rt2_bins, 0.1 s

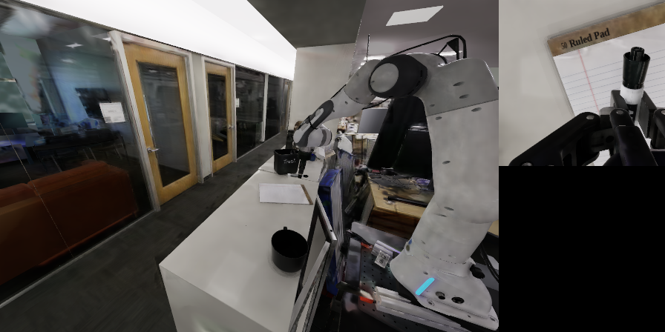R 504 -357 110, 7 -2 -100, -22 97 -3, 16. Camera 263 597 567, 49 -77 -40, -84 -55 2

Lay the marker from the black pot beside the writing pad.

0 131 117 125 130 127 123 255
